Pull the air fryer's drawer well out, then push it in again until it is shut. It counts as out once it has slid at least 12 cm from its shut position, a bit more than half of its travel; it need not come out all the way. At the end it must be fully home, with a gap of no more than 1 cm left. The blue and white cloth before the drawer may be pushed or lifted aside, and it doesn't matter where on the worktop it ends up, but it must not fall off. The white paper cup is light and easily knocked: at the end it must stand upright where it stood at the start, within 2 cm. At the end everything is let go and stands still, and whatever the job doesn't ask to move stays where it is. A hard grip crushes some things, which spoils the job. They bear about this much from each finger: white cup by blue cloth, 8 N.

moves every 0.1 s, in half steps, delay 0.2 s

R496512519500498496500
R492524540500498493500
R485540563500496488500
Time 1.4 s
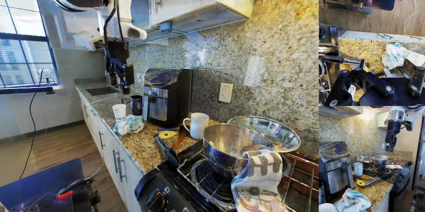C519 R461525368490597522435477572086e387437270

R480550578499496487500
R477556585498498485500
R485544566498498489500
R486544565498498489500
R490544567499498487500
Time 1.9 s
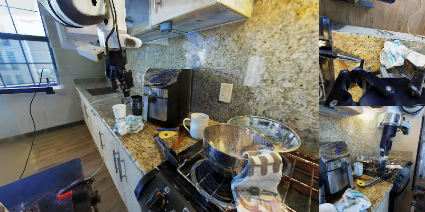C519 R458533380497598521430483570086e390435276

R489546577498498485500
R491538565497500488500
R489540570497498488500
R493540575499498487500
R492544585499498484500
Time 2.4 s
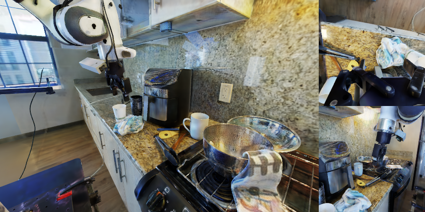C519 R455540390503598520428488568086e395433284

R492536571499498487500
R493544572498498489500
R498550572498498489500
R501556577500498488500
R505544561499500491500
